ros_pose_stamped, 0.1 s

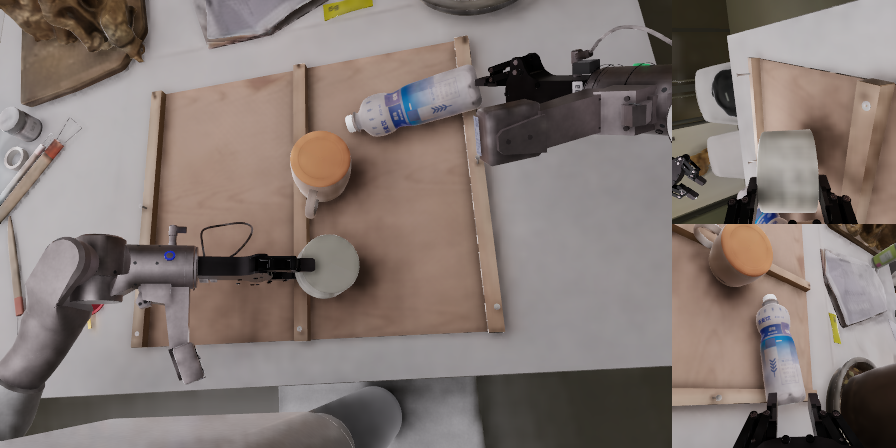R 411 -282 163, 48 61 -63, 81 -3 59, 28. L 247 -15 77, -3 -89 -46, 1 46 -89, 53. Camera 131 -218 706, 26 22 -94, -6 -97 -25
right_pose: {position: {x: 0.4109, y: -0.2819, z: 0.1627}, orientation: {x: -0.577, y: -0.695, z: -0.430, w: 0.008}}
right_gripper: {position: 0.0283}
left_pose: {position: {x: 0.2466, y: -0.0149, z: 0.0768}, orientation: {x: -0.011, y: -0.855, z: 0.518, w: 0.011}}
left_gripper: {position: 0.0534}

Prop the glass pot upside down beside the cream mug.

right_pose: {position: {x: 0.4092, y: -0.2837, z: 0.1621}, orientation: {x: -0.573, y: -0.699, z: -0.428, w: 0.007}}
right_gripper: {position: 0.0291}
left_pose: {position: {x: 0.2465, y: -0.0129, z: 0.0727}, orientation: {x: -0.012, y: -0.859, z: 0.512, w: 0.013}}
left_gripper: {position: 0.0128}
